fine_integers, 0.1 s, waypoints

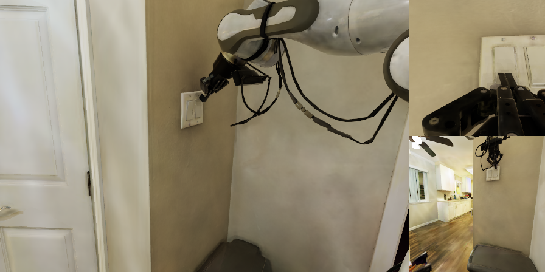R 685 -25 553, 62 16 -77, -26 97 -1, 2. Camera -43 476 663, 79 -55 -27, -57 -82 2
68490,-2520,55341,-3198,24337,1080,248

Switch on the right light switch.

63584,-4209,60460,-3072,24460,1065,4367
